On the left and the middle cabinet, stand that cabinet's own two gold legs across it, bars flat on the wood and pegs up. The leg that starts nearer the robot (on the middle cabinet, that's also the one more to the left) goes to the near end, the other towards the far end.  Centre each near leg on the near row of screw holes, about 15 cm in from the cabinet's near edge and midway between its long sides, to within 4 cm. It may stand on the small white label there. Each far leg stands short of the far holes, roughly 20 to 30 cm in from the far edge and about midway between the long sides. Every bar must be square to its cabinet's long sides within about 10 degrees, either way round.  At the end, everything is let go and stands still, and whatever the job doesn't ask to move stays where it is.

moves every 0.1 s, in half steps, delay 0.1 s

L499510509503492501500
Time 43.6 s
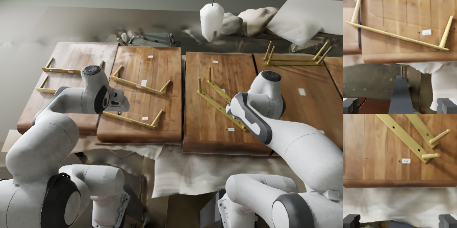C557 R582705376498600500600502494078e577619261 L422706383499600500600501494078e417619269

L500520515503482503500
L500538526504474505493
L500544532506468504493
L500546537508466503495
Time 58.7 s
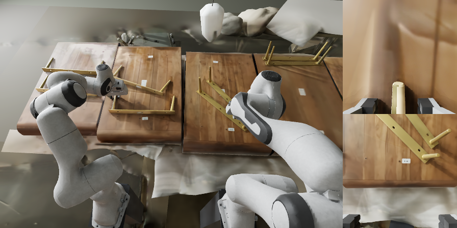C557 R582705376498600500600502494078e577619261 L399779462503600500600497505039e386659367

L500500500500500500460
L500500500500500500475
L499502498500500500486
L499502498500500500486
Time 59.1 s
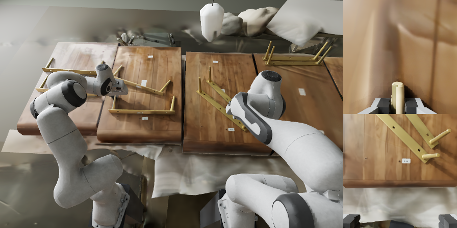C557 R582705376498600500600502494078e577619261 L399778462503600500600497505014e386658366

L500502500500500500486
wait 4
L499474496499502498490
L497448493500502496490
L498424484504502494490
L497418477507502495490
L499432470509502496490
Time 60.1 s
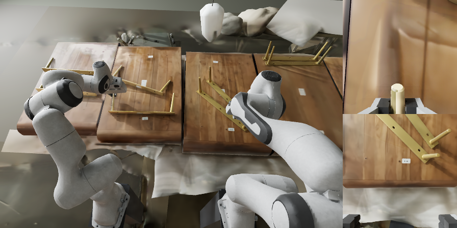C557 R582705376498600500600502494078e577619261 L399769460505600502600495504014e385652362

L499440466511502496490
L500448461513502495490
L501452459513502495490
L501462459514502497490
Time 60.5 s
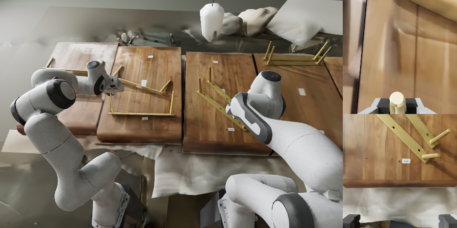C557 R582705376498600500600502494078e577619261 L398758453507599510600492502014e385641353

L501466459512504497490
L501472459510504498490
L501476459507502497490
L502482461507502497490
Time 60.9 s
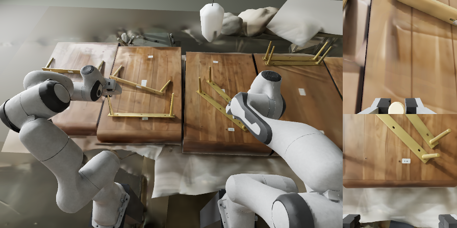C557 R582705376498600500600502494078e577619261 L398752444509598519600491500014e386633344

L502484462507504497490
L502490478
L503494480
L501496482
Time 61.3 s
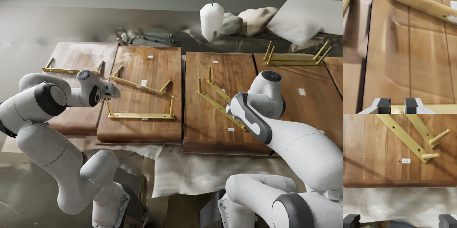C557 R582705376498600500600502494078e577619261 L397751439511597523599489498014e386630339

L502496478502502499490
L502498484
L504500488
L503500486
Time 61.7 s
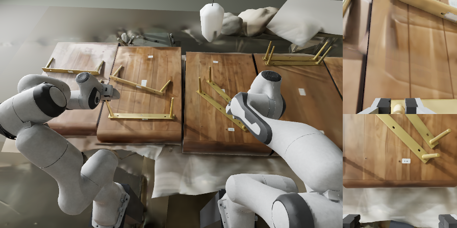C557 R582705376498600500600502494078e577619261 L397750436511596524599489497014e387628337

L503500481
L503502480
L503502486500502500490
L503502490500502500516
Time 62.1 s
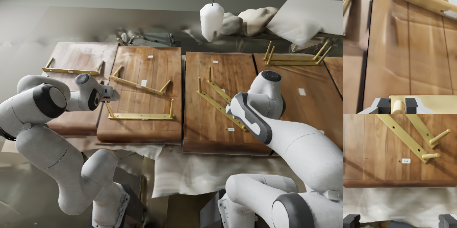C557 R582705376498600500600502494078e577619261 L397750433511596524599490497014e387627335

L502502495499502498516
L503502497497502499516
hold
L501496504
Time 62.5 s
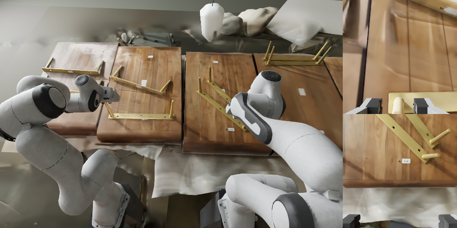C557 R582705376498600500600502494078e577619261 L397751432511597524599489496030e387627335

hold
hold
hold
hold
